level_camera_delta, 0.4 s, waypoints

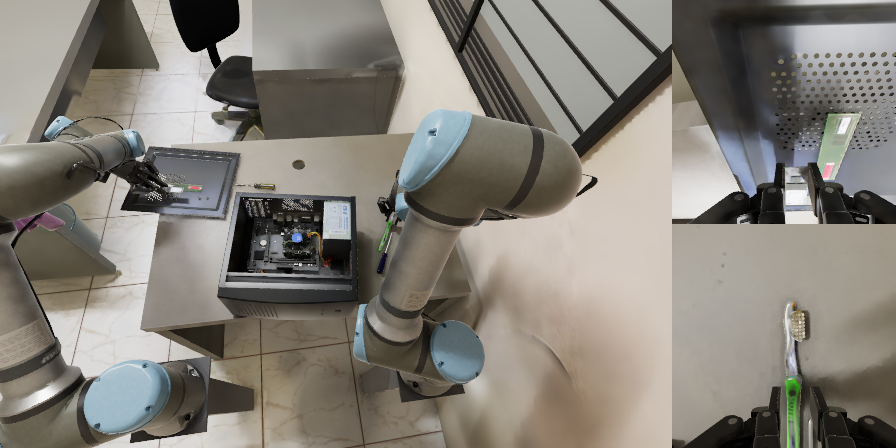R 257 941 564, 0 100 0, 93 0 -37, 27. L -539 925 649, 57 82 -2, 5 0 100, 21. Camera 980, 6 87 50, 100 -6 0

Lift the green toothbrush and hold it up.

R498516498500499500501 L500504500500500500479
